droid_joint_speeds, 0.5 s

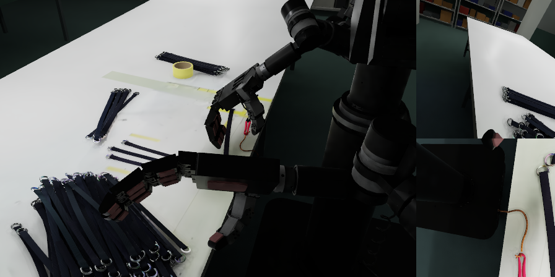R joints 115 -104 -135 -86 -22 77 40, 303 -23 115, 9 77 -64, 36 -62 -70, 104, tips -36 85 166, 35 196 215, 31 222 191, 29 241 160. L joints 95 61 138 119 76 -68 147, 282 479 209, 57 -2 -82, -53 -77 -35, 122, tips -34 -91 164, 69 -223 214, 66 -250 188, 62 -267 155. Camera 134 862 704, 26 -78 -57, -95 -32 0

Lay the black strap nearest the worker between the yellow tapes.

[0.00, -0.04, -0.05, 0.02, -0.11, 0.10, 0.15, 0.11, 0.000, 0.000, 0.000, 0.000, 0.000, 0.000, 0.000, 0.000, 0.000, 0.000, 0.000, 0.000, 0.00, 0.00, 0.00, 0.00, 0.00, 0.00, 0.00, 0.00, 0.000, 0.000, 0.000, 0.000, 0.000, 0.000, 0.000, 0.000, 0.000, 0.000, 0.000, 0.000]
